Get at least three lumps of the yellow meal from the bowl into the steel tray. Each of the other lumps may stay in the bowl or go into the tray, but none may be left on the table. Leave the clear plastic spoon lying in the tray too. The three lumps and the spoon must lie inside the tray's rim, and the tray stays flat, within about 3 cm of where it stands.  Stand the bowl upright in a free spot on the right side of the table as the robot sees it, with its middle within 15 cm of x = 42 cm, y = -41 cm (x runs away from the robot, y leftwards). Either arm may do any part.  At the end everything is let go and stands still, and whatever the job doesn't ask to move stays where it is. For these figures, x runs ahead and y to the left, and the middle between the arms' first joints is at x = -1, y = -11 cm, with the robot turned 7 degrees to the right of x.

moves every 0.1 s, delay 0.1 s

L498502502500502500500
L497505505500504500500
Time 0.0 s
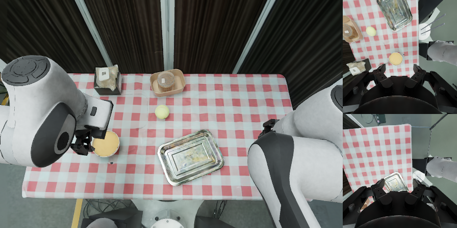C568 R565652280499600498489497401085e552564165 L441651294498600498487497401085e428564179

L492512512500509500495
L488519517500514500495
L482530524499519500490
L479538527498523500494
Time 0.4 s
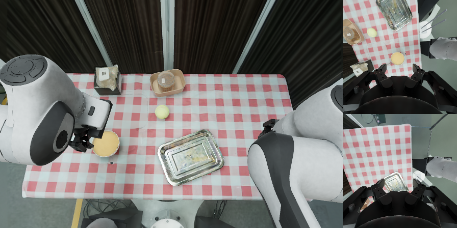C568 R565652280499600498489497401085e552564165 L439652297498600500479500402080e428564181

L484534521497518501495
L485536521497519501494
L485537523498521501495
L489528519499517501495
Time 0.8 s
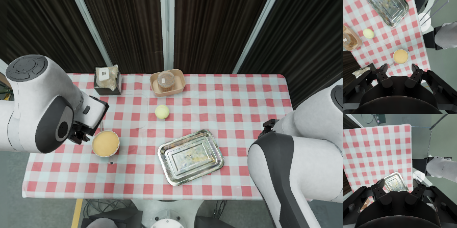C568 R565652280499600498489497401085e552564165 L434660304499600500461499408072e427560190

L487531520499519501494
L485534522499521501495
L488527519499518501494
L486532520498519501494
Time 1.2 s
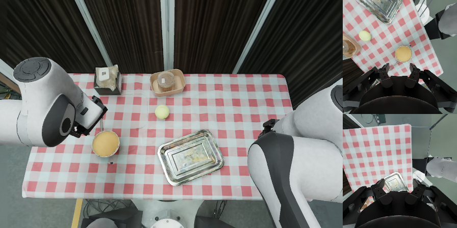C568 R565652280499600498489497401085e552564165 L431668309499600501445500417064e426558199

L485536523498521501494
L488529520498517501495
L487534521498519502495
L486538523498521502495
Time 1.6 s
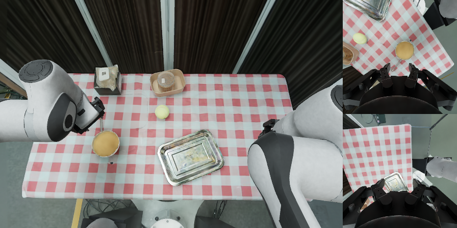C568 R565652280499600498489497401085e552564165 L427676314500600501431501427058e426557209

L489531519499517501495
L488535520498518501495
L488539521498521501495
L491531518499517500495
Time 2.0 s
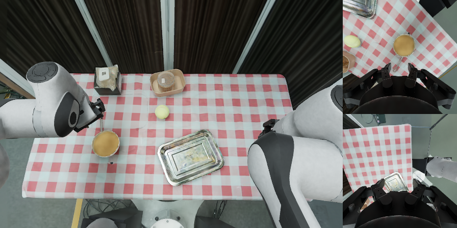C568 R565652280499600498489497401085e552564165 L423685319499600501419500441051e427557220

L492537518498518499500
L491541519499520499500
L493533516499516499500
L492538516499515500500
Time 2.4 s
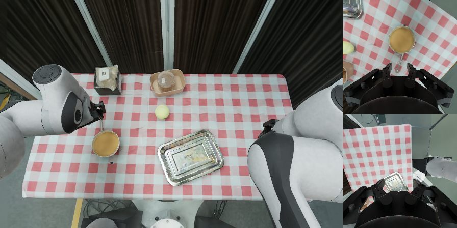C568 R565652280499600498489497401085e552564165 L421693323500600501409500458048e429558230

L493538515499514500500
L494537515499514500500
L494536512499511500500
L495532511499508500500
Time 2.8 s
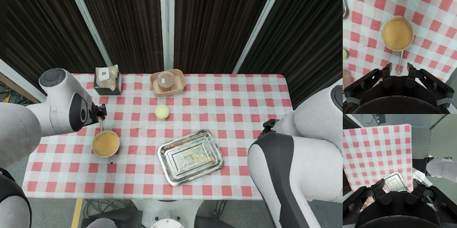C568 R565652280499600498489497401085e552564165 L419702326500600501404500471048e431561241

L496528509499506500500
L497523508499505499500
L497520507499504499500
L498515506499503499500
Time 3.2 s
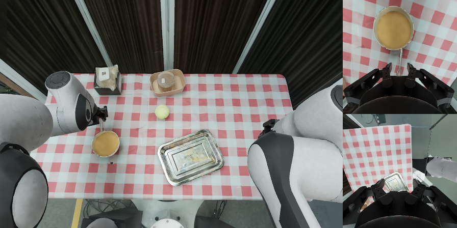C568 R565652280499600498489497401085e552564165 L418709328499600500403499477048e432564248

L498515506
L498515505
L498516505
L498516504500502499500
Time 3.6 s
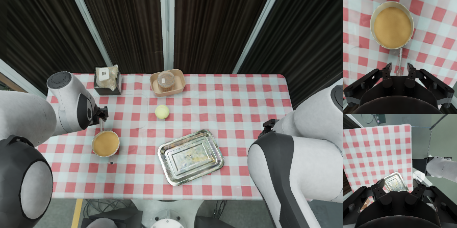C568 R565652280499600498489497401085e552564165 L417711328499600500402499478048e433565250

L499514504
L499512504
L499509503
L499508503
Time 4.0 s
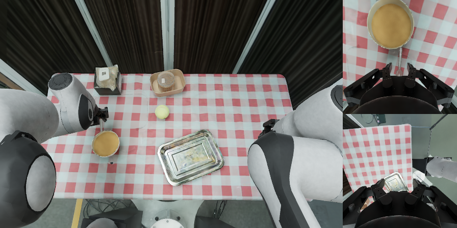C568 R565652280499600498489497401085e552564165 L417713329499600500402499479048e433566252

L500507503
L500507503
L499507502
L499506502
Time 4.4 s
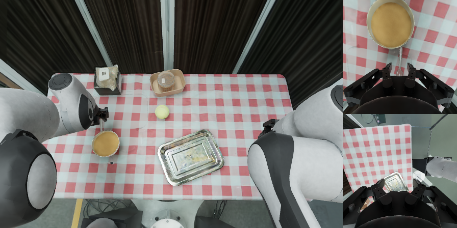C568 R565652280499600498489497401085e552564165 L417714329500600500402500479048e433567253

L499503501
hold
hold
L501498500
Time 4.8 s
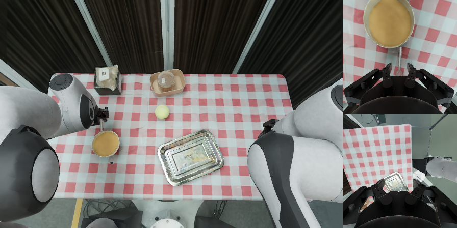C568 R565652280499600498489497401085e552564165 L417716330500600500402500480048e433568255

L501498499
L501498499
L501498499
L501498499
L501498499
L501498499
L501498499
L501498499
L501498499
L501498499
L501498499
L501498499
L501499498
L500499498
L500500498
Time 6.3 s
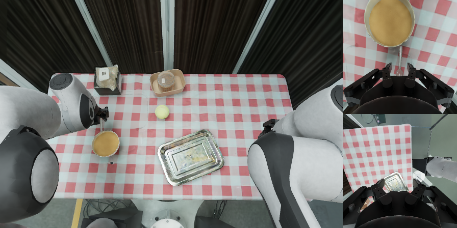C568 R565652280499600498489497401085e552564165 L417715330500600500402500480048e433568254

L500500497
L500500497
L500502497
L500504496500502500500
L500508496500504500490
L500511496500505500490
L499511497500504500491
L498512499501503501500
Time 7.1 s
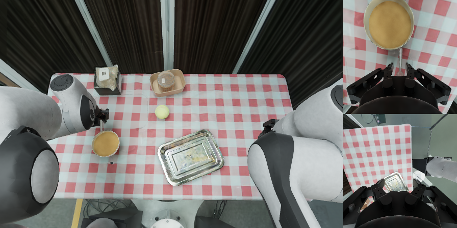C568 R565652280499600498489497401085e552564165 L418716328501600499401501483038e433568254

L497514501501503501500
L496514502
L496515502
L495516503
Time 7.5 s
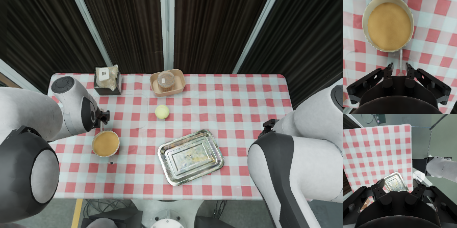C568 R565652280499600498489497401085e552564165 L418717328501600499401501485038e433568255

L495516503
L496515504
L496514504
L496513504
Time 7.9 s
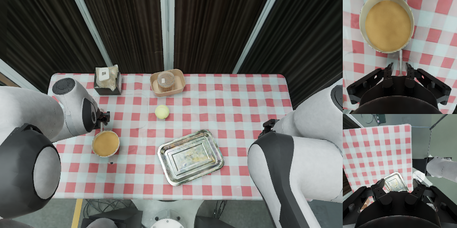C568 R565652280499600498489497401085e552564165 L418719327501600499401500486038e433568256

L496511505
L495510505
L495510505
L495510505
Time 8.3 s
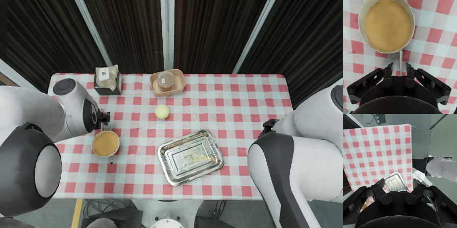C568 R565652280499600498489497401085e552564165 L418719327501600499401500486038e433569257

L496509504
L498507504
L499504505
L500501505
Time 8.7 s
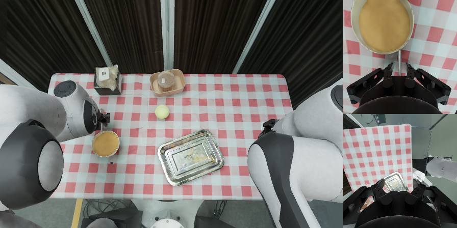C568 R565652280499600498489497401085e552564165 L417722327500600500401500486038e432570258

L500499504
L500498502
hold
L500499498
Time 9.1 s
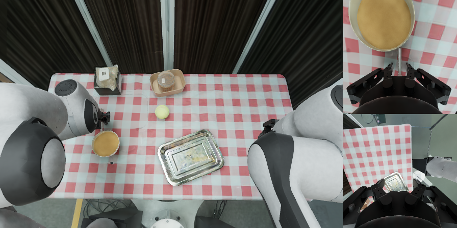C568 R565652280499600498489497401085e552564165 L417722329500600500401500486038e432571259

L500499498
L500499498
L501499498
L501499498
L501499498
L501499498
L501499498
L501499498
L501499499
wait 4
L500498499500500500486
L500499499500500500486
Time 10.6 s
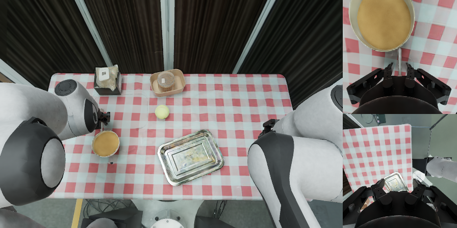C568 R565652280499600498489497401085e552564165 L417722328500600500401500486038e432571259

L500498499500500500476
L500498499500500500489
L500498499500500500482
L500499499500500500492
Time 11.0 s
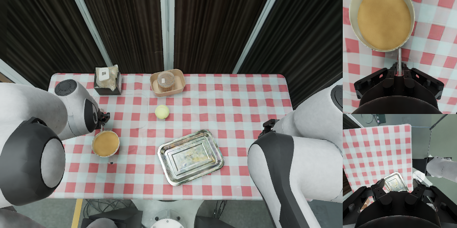C568 R565652280499600498489497401085e552564165 L417722328500600500401500486014e432571259

L500499499500500500487
L500499499500500500492
L500499499500500500492
L500500499500500500492
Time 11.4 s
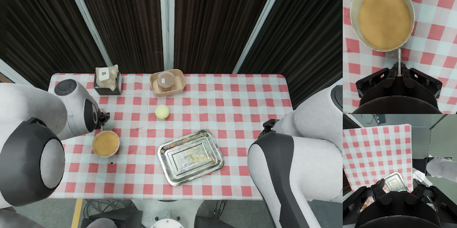C568 R565652280499600498489497401085e552564165 L417722328500600500401500486008e432570259

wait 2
L500499499
L500498500
L499492503
L499487505
L500475509
L500465513
L508454512
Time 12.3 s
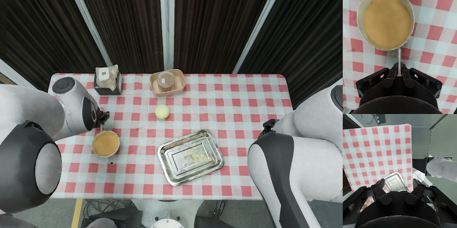C568 R565652280499600498489497401085e552564165 L418718329501600500401501486008e432569256

L516448510
L532450501500496502492
L543455494500494502492
L546468487500490502492
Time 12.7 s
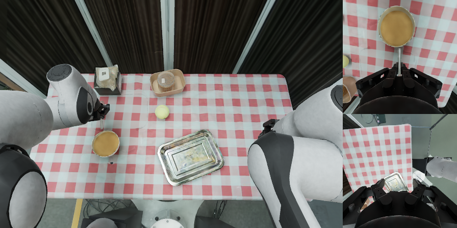C568 R565652280499600498489497401085e552564165 L423704331502600500401502486008e432563246

L546480481500487502492
L535490482500487503492
L534495482500483503492
L534496482500479503492
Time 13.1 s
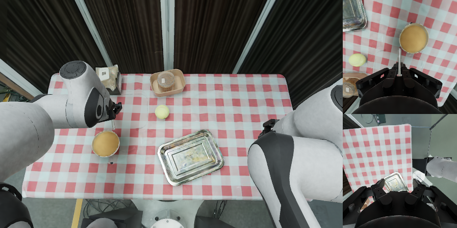C568 R565652280499600498489497401085e552564165 L439696326502600499404502473008e433560236

L525497487500483502492
L528497487501482502492
L531497486501479502492
L537498484501475502492
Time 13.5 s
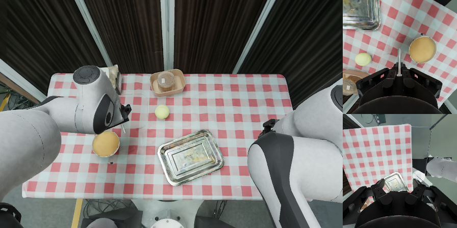C568 R565652280499600498489497401085e552564165 L447696322502600499409501458008e434559233

L542499482501474503492
L543500482501473503492
L542501482501473502492
L541503483501473502492
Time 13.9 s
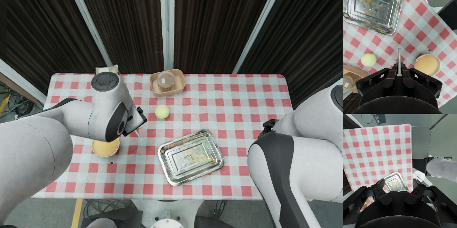C568 R565652280499600498489497401085e552564165 L460696316501600498423500436008e436558230

L540504483502473502492
L541505484502472502492
L542505484503472501492
L543506484503473501492
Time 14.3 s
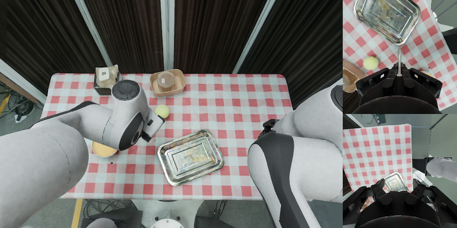C568 R565652280499600498489497401085e552564165 L472697309500600497444498417008e438558229

L543508485503473501492
L544509485502473501492
L544511486502472501492
L545514486502472500492
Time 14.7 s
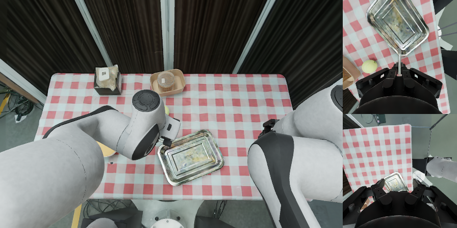C568 R565652280499600498489497401085e552564165 L485697303500600498468498405008e440558228

L546517487502472500492
L546520488501473500492
L547522488501473501492
L549523489501473501492
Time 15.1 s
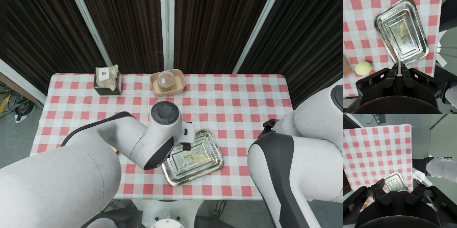C568 R565652280499600498489497401085e552564165 L496699296500600499495499400008e444559228

L551524491501473500492
L540520497501481500492
L540523498501483500492
L541525498501484500492
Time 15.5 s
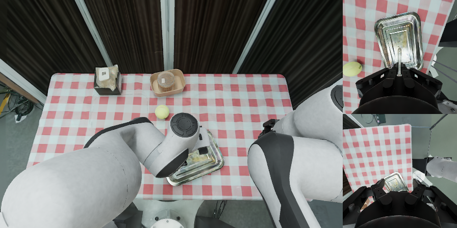C568 R565652280499600498489497401085e552564165 L507703290500600499519499402008e448560231

L538524498501486500492
L538527497501489500492
L536527498501491500492
L533527499501493500492
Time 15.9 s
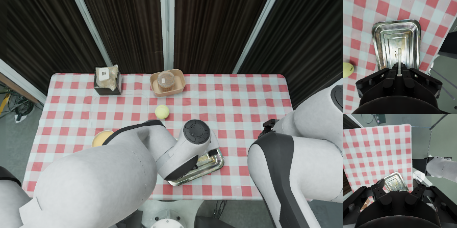C568 R565652280499600498489497401085e552564165 L515707287500600499531499405008e453562235

L528523501501494500492
L523523503501496500492
L519522505501497500492
L517521507
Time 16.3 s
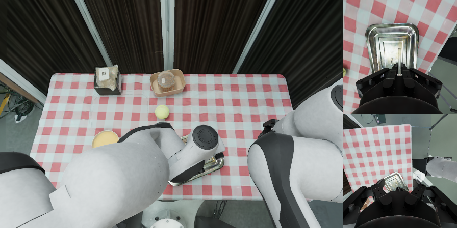C568 R565652280499600498489497401085e552564165 L520712284499600498534499406008e457565238

L516520507
L515518507
L513518507
L512519508
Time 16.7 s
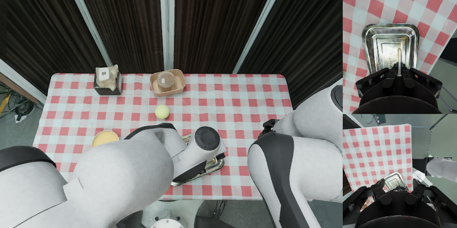C568 R565652280499600498489497401085e552564165 L522715284499600498535498406008e460566241

L511517508
L511517508
L511516508
L511514507
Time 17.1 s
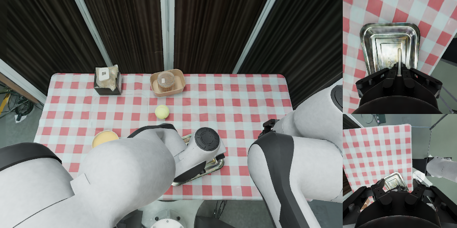C568 R565652280499600498489498401085e552564165 L522717284499600498535498406008e461567242

L511512507
L511511507
L511511508
L511511508
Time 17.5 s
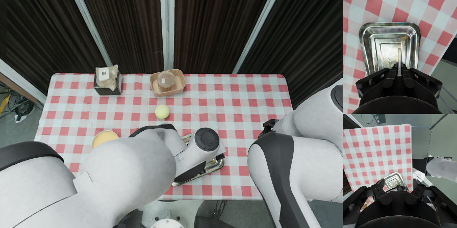C568 R565652280499600498489498401085e552564165 L522717284499600498535499406008e461568242

L510510506
L507509504
L504505502
hold
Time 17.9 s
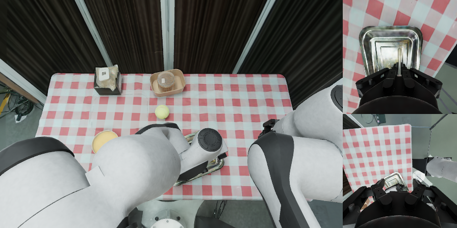C568 R565652280499600498489498401085e552564165 L524720286499600499536500407008e464570244

L499498500
L498496500
L498496499
L498496499
L498496499
L498496499
L498496499
L498496499
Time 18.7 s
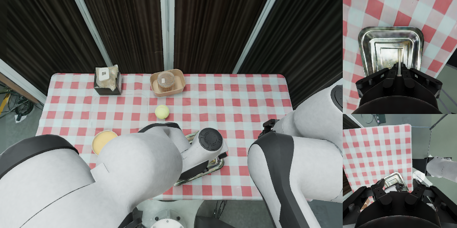C568 R565652280499600498489498401085e552564165 L525721286499600499536500407008e465571245

L498497498
L497498498
L496500497
L496500497
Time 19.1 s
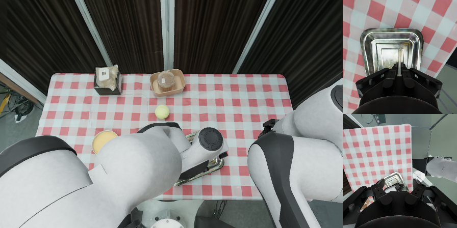C568 R565652280499600498489498401085e552564165 L525720286500600500536500407008e464570245

L497500498
hold
hold
hold
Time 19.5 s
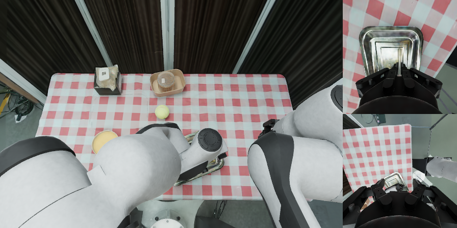C568 R565652280499600498489498401085e552564165 L524720286500600500536500407008e464570245

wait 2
L500500500500500500514
L500501500500500500505
L500500500500500500520
L500500500500500500511
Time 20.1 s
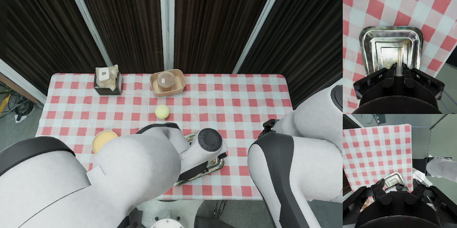C568 R565652280499600498489498401085e552564165 L524720286500600500536500407016e464570244

L500500500500500500513
hold
hold
hold
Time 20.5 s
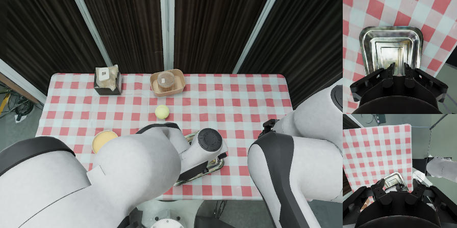C568 R565652280499600498489498401085e552564165 L524720286500600500536500407028e463570244

L498495500
L495489500
R495501501 L488476500500499500500
R489502503500500502500 L481465501500497499500
R488502503 L481467500
R478504506499499504494 L476465499499495499500
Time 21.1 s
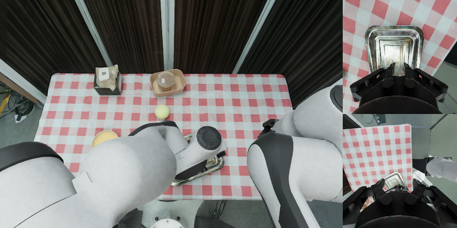C568 R565652280499600498489498401085e552564165 L521713287499600501539501408028e459566240

R470507508499499506494 L472465497499494499500
R463509510499499507494 L469464496499493498500
R470509510498500505500 L477473496499495498500
R466511512498500506494 L473474497499494498500
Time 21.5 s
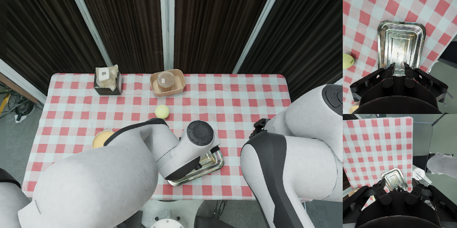C568 R558653281495600498491497400079e553564165 L514705288498600501545502411028e452562233

R461513515498500507494 L470475497498492498500
R454513518498500509494 L465473498498490498500
R462511515497500507500 L472478499499492498500
R461511516497500507493 L470478500499491497500
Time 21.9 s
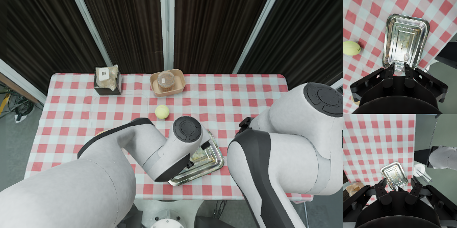C568 R548655283488599497493496400073e555563169 L504698288497600501553502415028e444558225

R458512517497500507493 L467478499499490497500
R453513519497500508493 L462477499499488497500
R462511516497500506500 L470481499499491497500
R460512517497500507494 L469480498500490497506
